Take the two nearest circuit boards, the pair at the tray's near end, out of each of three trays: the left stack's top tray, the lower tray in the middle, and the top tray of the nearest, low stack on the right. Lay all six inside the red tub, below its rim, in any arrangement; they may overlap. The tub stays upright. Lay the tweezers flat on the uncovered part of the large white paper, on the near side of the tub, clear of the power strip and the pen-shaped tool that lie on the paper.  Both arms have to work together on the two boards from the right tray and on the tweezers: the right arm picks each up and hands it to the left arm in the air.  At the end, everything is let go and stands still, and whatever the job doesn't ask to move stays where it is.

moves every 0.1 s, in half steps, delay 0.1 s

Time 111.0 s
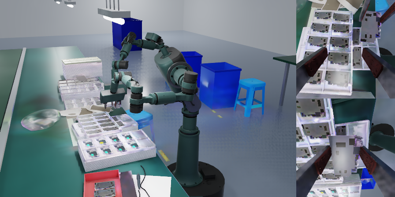C520 R445683714501600499596500530049e469576774 L443674692482584550594499535060e484616586 E511562

L545496550500514500500e486502529
L515500518e494500511
hold
hold
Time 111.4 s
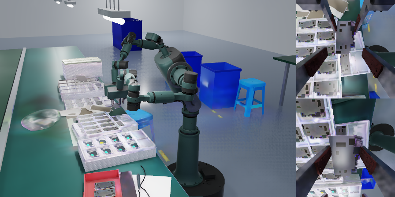C520 R445683714501600499596500529049e469576774 L450674698485584551596499528060e481617592 E511562

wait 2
L497522510e494510511
L492560531497498501500e485526533
L493568534e485528539
L499534516e491514520
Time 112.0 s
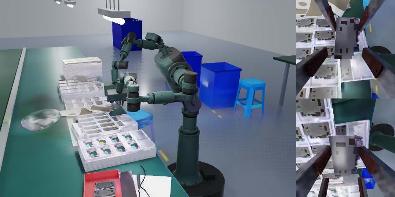C520 R445683714501600499596500530049e469576773 L449683703484585550596500529060e481619595 E511562

L501508504
L499500502
hold
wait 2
L500500500498500499460
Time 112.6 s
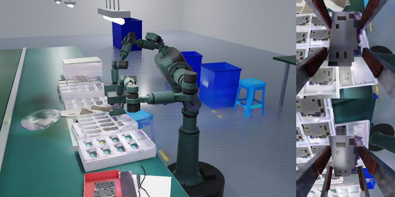C520 R445683714501600499596500530049e469576774 L448684703484585550595500530060e480621597 E511562

L500500500498500499460
L500500500500500500460
L500500500500500500460
L500500500500500500460
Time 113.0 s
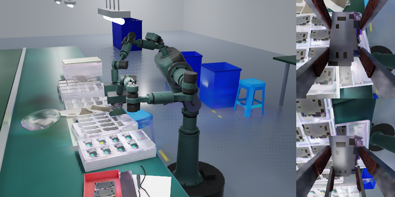C520 R445683714500600499596500529049e469576774 L448684703484585550595500530047e480620597 E511562

hold
R500500500500500500514
R500500500502500501507
R499488504
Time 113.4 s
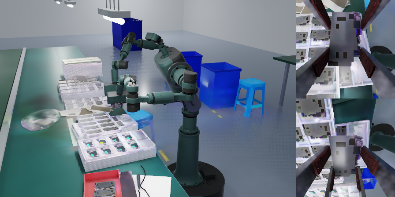C520 R444683715500600500596500529059e469575774 L448684703484585550595500530047e480620597 E511562

R498478508
R498474508
R498482506
R499494502
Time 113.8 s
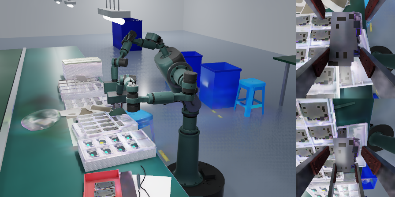C520 R444678716500600500596500529056e470573775 L448684703484585550595500530047e480620597 E511562

hold
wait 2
L492502491501498498490e502502494
L467502464501490498490e507504477
L436502425503480499490e519506454
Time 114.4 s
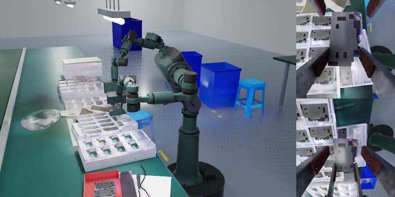C520 R444678716500600500596500529056e470573775 L445684700483585550594500533047e481621593 E511562

L411504385503472499490e531508430
L396508345503462497490e544512415
L393512304505454497490e560514404
L401516265504450499490e575514396
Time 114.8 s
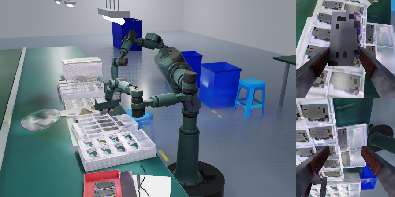C520 R444678716500600500596500529056e470573775 L423685667471584546582498557047e491623577 E511562

L419520228503444499490e592514395
L449524200503440499490e608514400
L486526183503440499490e620512408
L524526176501440498490e628510421
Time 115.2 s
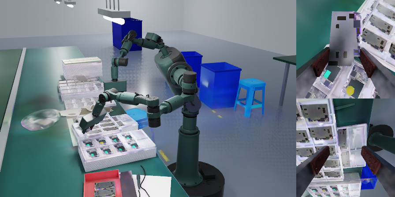C520 R444678716500600500596500529056e470573775 L411689604454583531551496586047e512625557 E511562

L563526180501442498490e632508435
L597524197500444500490e634506448
L624518223498446499490e632502462
L641514257496452499490e621500478
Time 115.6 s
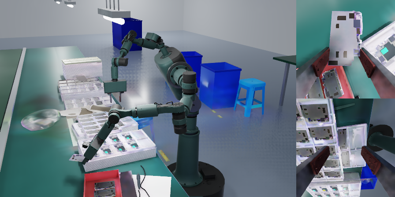C520 R444678716500600500596500529056e470573775 L430694538446584509511497599047e539626545 E511562

L640510299496458499490e605498487
L625506345496466499490e585498496
L598502391497474501490e563498499
L559504441500486500490e537498502
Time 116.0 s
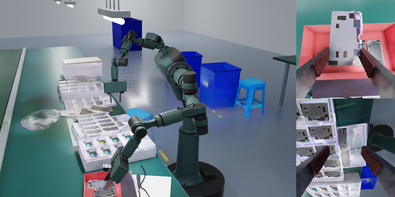C520 R444678715500600500596500530056e470573775 L457695502446584491484500599047e558626543 E511562

L521500480e513500500
hold
hold
hold
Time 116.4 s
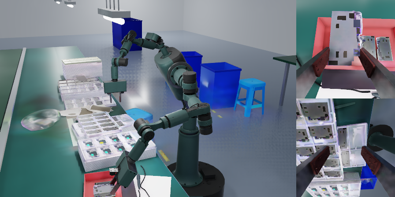C520 R444678715500600500596500530056e470573775 L460695499446584490482500598047e561626543 E511562

hold
L495526503e494502500
L492582506e479508500
L499622504e468516500
L507602498e474516502
L506546500e487508500
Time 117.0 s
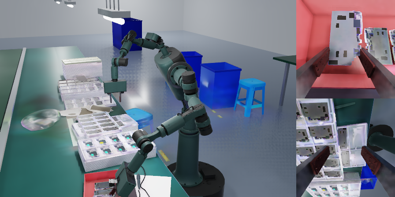C520 R444678716500600500596500529056e470573775 L460715500447584491483499598047e557628543 E511562

L501510503
hold
hold
hold
L500500500500500500514
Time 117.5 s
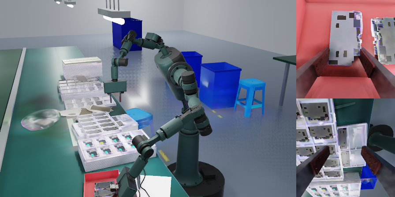C520 R444678716500600500596500529056e470573775 L460716500447584491482500598047e556629543 E511562

L500498500500500500514
L500486500500500500509
L497476501
L498472499
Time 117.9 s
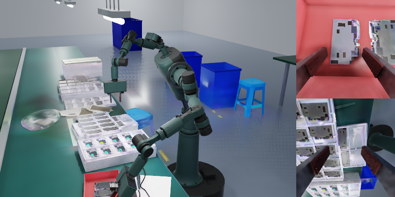C520 R444678716500600500596500529056e470573775 L460713500446584491482499598060e557628543 E511562

L500472500
L501480498
L501480498
L500476500
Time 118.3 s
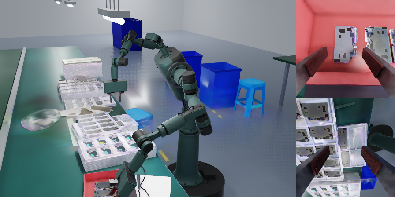C520 R444678716500600500596500529056e470573775 L460708500446584491482499598060e558627543 E511562

L498472499
L500472500
L500478500
L500490500
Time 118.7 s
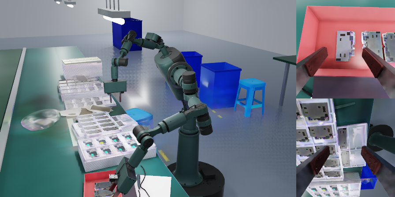C520 R444678716500600500596500529056e470573775 L460703500446584491482499598060e560627543 E511562

hold
hold
hold
R500498500500500500464
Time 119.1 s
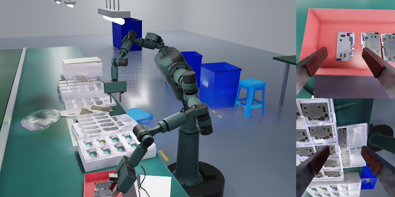C520 R444678716500600500596500529056e470573775 L460702500446584491482499598060e560627543 E511562

R500496500500500500464
R500498500500500500480
R500500500500500500495
hold
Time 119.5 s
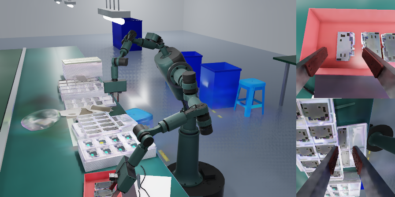C520 R444678716500600500596500530022e470572775 L460702500446584491482499598060e560627543 E511562

hold
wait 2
R499504504498502499500e497500503
R501512509499512497500e497500503
R501522515501524498500e499502502
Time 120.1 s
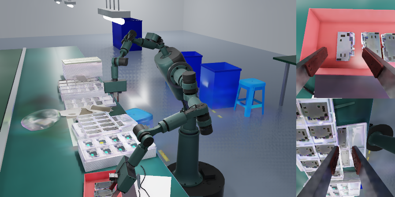C520 R444678716501600500597499526021e470572775 L460702500446584491482499598060e560627543 E511562

R501532523501534498500e499500502
R501540530501544498500e499500504
R500546538501552498500e499500504
R500548546501556498500e501498504
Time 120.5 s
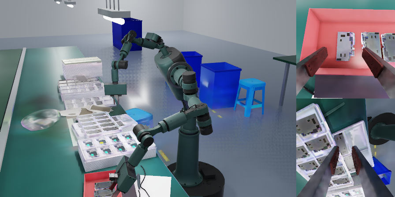C520 R445687722502600500600498493021e469572776 L460702500446584491482499598060e560627543 E511562

R498548552501562498500e498498506
R495548555500564500500e498500506
R493546561502564501500e498500506
R492540563502564501500e498500506
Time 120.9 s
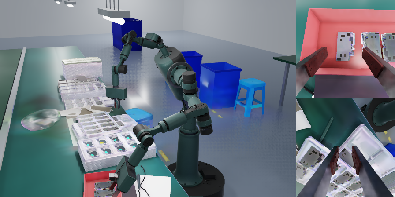C520 R444697734502600499584498446021e469572777 L460702500446584491482499598060e560627543 E511562

R492534558502560501500e498500506
R489530553501552503500e499502504
R491524546501542503500e499500504
R493516535501532503500e499500504
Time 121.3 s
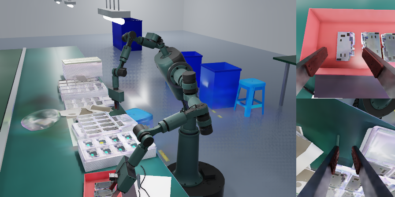C520 R442704746501600500556499417021e469572777 L460702500446584491482499598060e560627543 E511562

R496508520500518500500e499500502
R499504508500506500500e499500502
hold
hold
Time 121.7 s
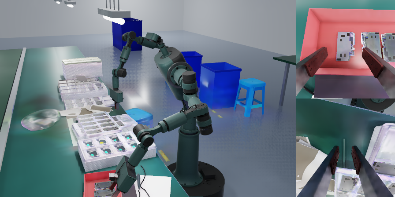C520 R442705748500600500549500413021e469573778 L460702500446584491482499598060e560627543 E511562

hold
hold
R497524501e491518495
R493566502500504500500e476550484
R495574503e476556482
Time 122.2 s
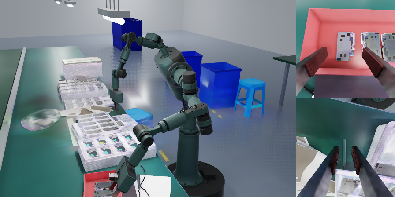C520 R441711749500600500547500412021e467575777 L460702500446584491482499598060e560627543 E511562

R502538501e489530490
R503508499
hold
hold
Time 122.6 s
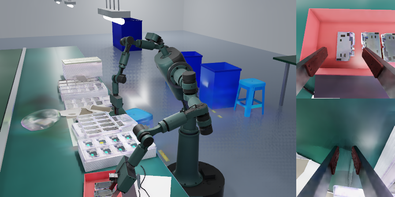C520 R441716749500600500547500412021e465581775 L460702500446584491482499598060e560627543 E511562

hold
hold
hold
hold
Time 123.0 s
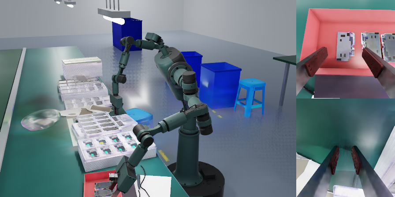C520 R441716749500600500547500412021e465581775 L460702500446584491482499598060e560627543 E511562

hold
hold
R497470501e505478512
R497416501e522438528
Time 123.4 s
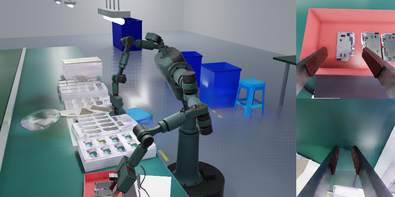C520 R441714749500600500547500412021e466578776 L460702500446584491482499598060e560627543 E511562

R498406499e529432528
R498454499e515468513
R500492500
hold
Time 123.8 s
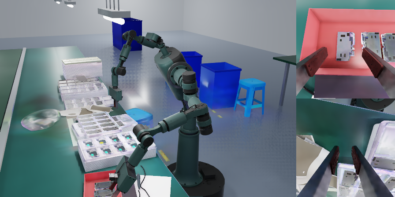C520 R440702749500600500547500412021e469571779 L460702500446584491482499598060e560627543 E511562

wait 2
R494506487e496512494
R478520457e487536477
R472530436e484554465
R482524446e490544472
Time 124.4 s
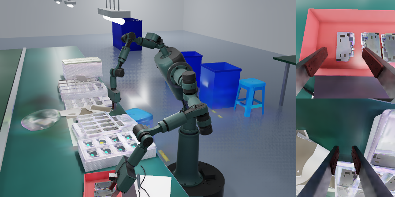C520 R436705741500600500546500411021e468575777 L459702500446584491483499598060e560627543 E511562

R495512475e496520486
R501502496
hold
hold
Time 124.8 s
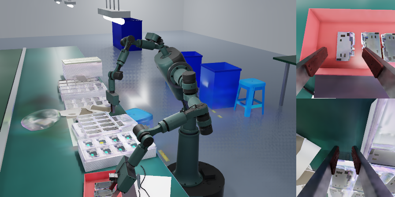C520 R436707738500600500547500412021e466580774 L460702500446584491482499598060e560627543 E511562

hold
R501502503e497502503
R506504508503500499500e494502506
R510508514505500497500e491504508
R513510523506502496500e488506511
R518512529508500496500e486506517
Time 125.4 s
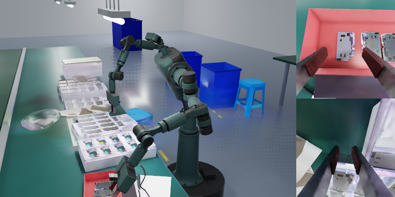C520 R437708741501600503546502411021e465581776 L460702500446584491482499598060e560627543 E511562

R519514531509500497500e483508520
R521516532509500497500e480512523
R523516533509498497500e479512527
R523514533509498499500e478514529
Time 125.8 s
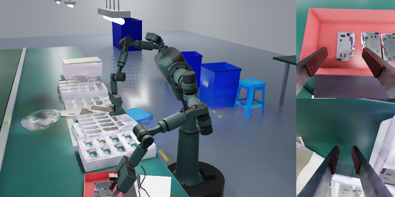C520 R442711748504599510547508412021e461583780 L460702500446584491482499598060e560627543 E511562

R520512530508498501500e477514532
R517512525506496502500e476518534
R513510519503496503500e476518534
R509508511501496504500e477520537
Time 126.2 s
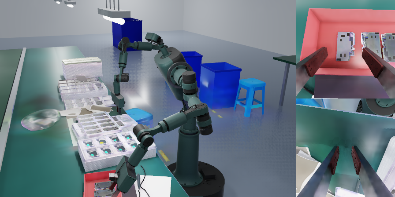C520 R446714753502599515548512413021e456586787 L460702500446584491482499598060e560627543 E511562

R507504504498498508500e477520537
R505502497495498509500e479520537
R501500490492496510500e479522537
R499496483490498511500e482522536
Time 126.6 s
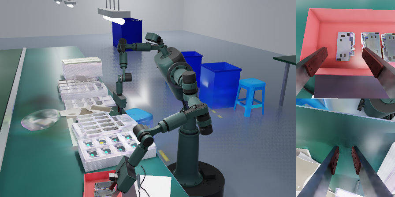C520 R447714753494599512548513413021e451591795 L460702500446584491482499598060e560627543 E511562

R497492476488500511500e484522537
R497488472486500510500e486522536
R495484471484502511500e489518534
R493482468484502511500e489516532
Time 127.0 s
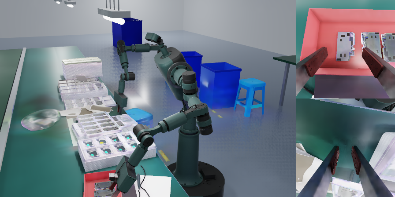C520 R446711747486599501546508412021e448595803 L460702500446584491482499598060e560627543 E511562

R493482468484502510500e491518529
R493480470484502510500e493514527
R493480475485502508500e494510523
R496484480487502506500e496508518
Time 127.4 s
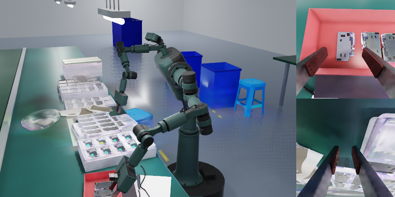C520 R444707740479597490544500410021e447598808 L460702500446584491482499598060e560627543 E511562

R496488486492502504500e498506512
R498494493e498504508
Re499502504
hold
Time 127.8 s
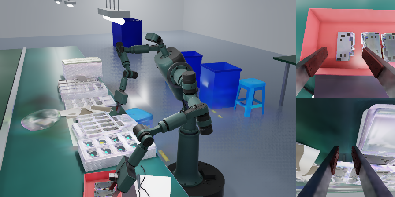C520 R444706738477596486543498410021e446599810 L460702500446584491482499598060e560627543 E511562

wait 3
R497502501499500504500e500502500
R488510505501502509500e500506494
R478520510504506514500e499510483
R471524512503506522500e499514477
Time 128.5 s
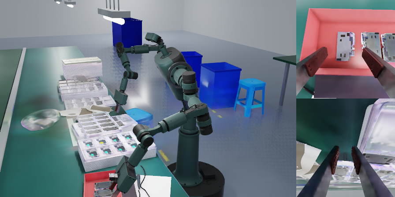C520 R441707739471595487541501409021e446601808 L460702500446584491482499598060e560627543 E511562

R467526510501504528500e500518473
R468524502497504528500e502522469
R471518493493502529500e503522465
R475514486488500530500e503524465
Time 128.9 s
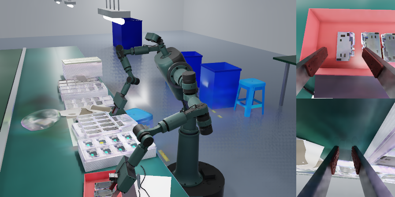C520 R434712740450586487536507407021e446605802 L460702500446584491482499598060e560627543 E511562

R486508479485496527500e505524466
R494504473484494522500e506520468
R500502473484494518500e505518472
R505502478487494513500e504516480
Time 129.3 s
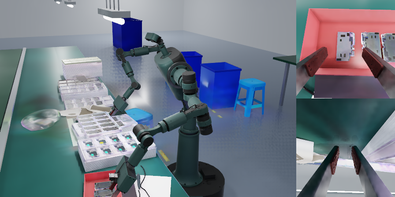C520 R432713735437573476537501407021e447609796 L460702500446584491482499598060e560627543 E511562

R504500487494496506500e502510488
R502500494e501502496
hold
hold
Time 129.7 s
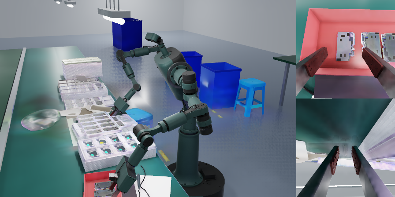C520 R432714733435571473539500408021e448611794 L460702500446584491482499598060e560627543 E511562

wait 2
R492502498497502503500
R487506496496504507500
R487506496498504508500
R489506496498502506500
R490506497498502506500e496528511
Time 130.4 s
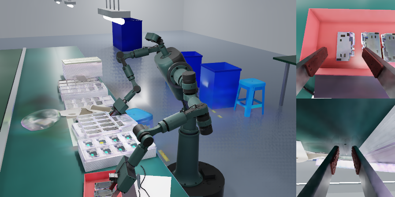C520 R429715732431567473536499407021e448614793 L460702500446584491482499598060e560627543 E511562

R492504498e496528513
R492504498
R492502498
R492502498
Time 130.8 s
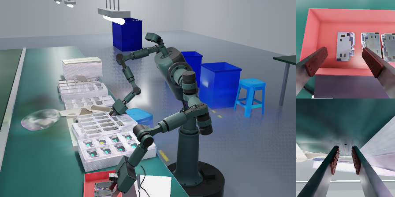C520 R428716732429565473536500407021e447618794 L460702500446584491482499598060e560627543 E511562

R492504498
R494502498e498512508
R496502499e497512510
R496502499
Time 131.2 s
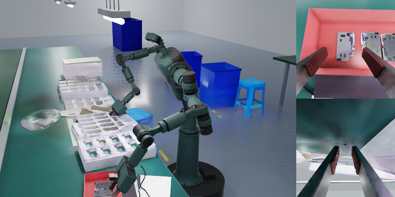C520 R427716731430566473536500407021e447618795 L460702500446584491482499598060e560627543 E511562

R496502499
R496502499
R496502499
R494502498
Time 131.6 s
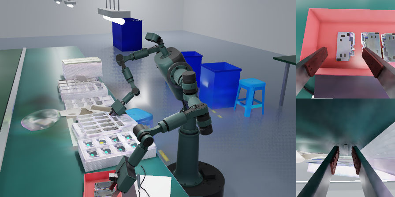C520 R426716731429565473536500407021e447619796 L460702500446584491482499598060e560627543 E511562

R496502499
R496502499
R496502499
R496502499
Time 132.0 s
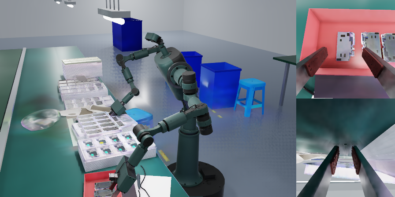C520 R425717730429565473536500407021e447619796 L460702500446584491482499598060e560627543 E511562

hold
hold
R500504500
hold
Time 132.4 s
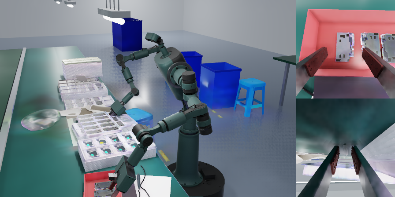C520 R425717730429565473535499407021e447619796 L459702500446584491483499599060e559627543 E511562

hold
hold
hold
R497500501500500500480
R498500499500500500480
